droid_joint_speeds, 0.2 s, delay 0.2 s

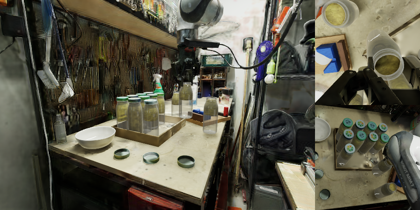R joints -1 -2 -18 -116 -3 117 20, 526 -188 219, 1 -4 -100, 63 78 -2, 47. Camera 311 492 262, 46 -87 -19, -88 -47 -1

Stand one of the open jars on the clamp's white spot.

[-0.15, 0.04, -0.12, 0.13, 0.02, -0.10, -0.36, 0.92]
